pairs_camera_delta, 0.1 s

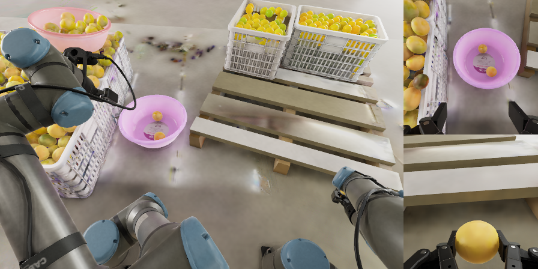R 600 250 866, 28 -23 93, 92 33 -20, 57. L -334 -106 689, 1 17 99, 100 6 -2, 88. Camera 911, 2 -63 -78

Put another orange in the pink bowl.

R: position x=-81 y=-44 z=-4 rotation rx=-5.1 ry=-10.5 rz=-5.7 grip=-39
